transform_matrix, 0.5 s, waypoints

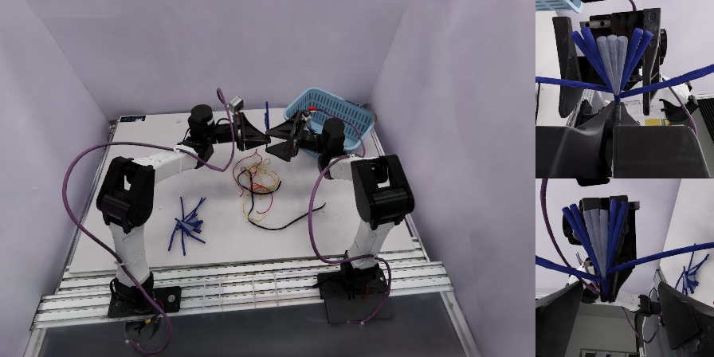R 378 -93 245, 40 92 4, 10 0 -99, 81. L 374 -81 258, 7 -100 -1, -18 -2 98, 3. Camera -186 -46 864, 57 -4 -82, -8 -100 -1
right matrix: 0.911 0.105 0.398 0.378 -0.401 0.003 0.916 -0.093 0.095 -0.995 0.044 0.245; gripper: 0.081
left matrix: 0.981 -0.179 0.074 0.374 0.072 -0.019 -0.997 -0.081 0.180 0.984 -0.006 0.258; gripper: 0.003

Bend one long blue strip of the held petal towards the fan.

right matrix: 0.872 -0.271 0.408 0.402 -0.429 -0.020 0.903 -0.092 -0.237 -0.962 -0.133 0.261
left matrix: 0.981 -0.180 0.075 0.374 0.073 -0.019 -0.997 -0.081 0.180 0.984 -0.006 0.258; gripper: 0.000
